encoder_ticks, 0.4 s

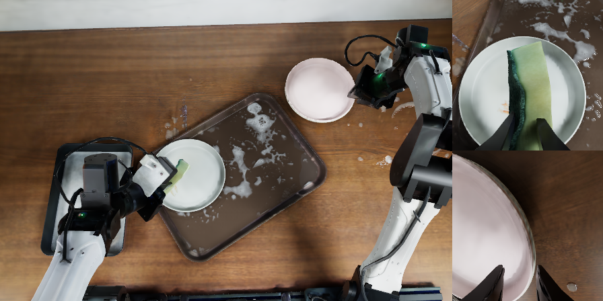R joints -16 134 112 -60 -19 13, 488 -323 51, 21 29 -93, -38 -85 -35, 28. L joints -3 64 28 -16 32 36, 262 145 98, 48 -55 -68, -75 -66 1, 17. Camera 32 21 894, 35 -1 -93, -3 -100 0
1870,3573,3319,1367,1828,2192,28,2014,2775,2361,1861,2412,2455,17

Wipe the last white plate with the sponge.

1936,3423,3176,1390,1841,2231,29,2014,2775,2361,1861,2412,2455,0
